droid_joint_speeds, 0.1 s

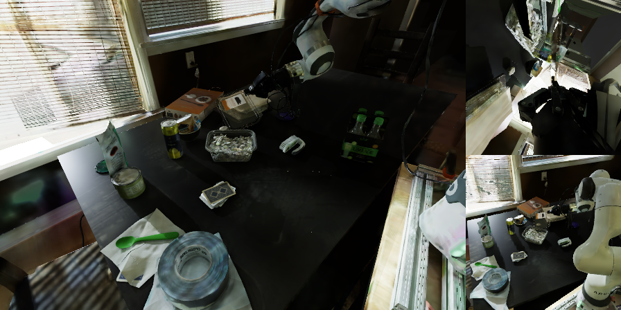R joints -40 51 4 -89 78 102 -71, 674 -209 195, 58 78 -25, -18 42 89, 3. Camera 205 496 530, 49 -63 -60, -80 -60 -3

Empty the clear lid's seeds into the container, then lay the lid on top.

[0.09, 0.43, 0.02, 0.57, -0.13, -0.43, 0.54, 1.00]
